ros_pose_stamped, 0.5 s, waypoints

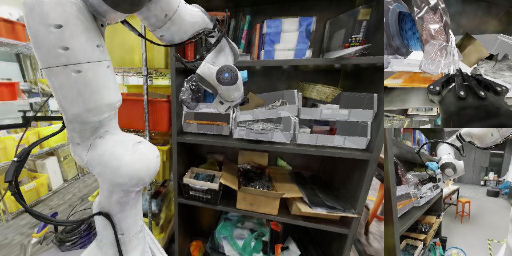R 620 86 174, 82 41 -40, 49 -86 12, 4. Camera -100 -380 289, 65 71 -27, 74 -67 1
pose: {position: {x: 0.6204, y: 0.0856, z: 0.1737}, orientation: {x: -0.799, y: -0.246, z: -0.541, w: 0.091}}
gripper: {position: 0.0041}

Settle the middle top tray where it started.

pose: {position: {x: 0.6112, y: 0.0824, z: 0.1974}, orientation: {x: -0.794, y: -0.228, z: -0.550, w: 0.124}}
gripper: {position: 0.0004}
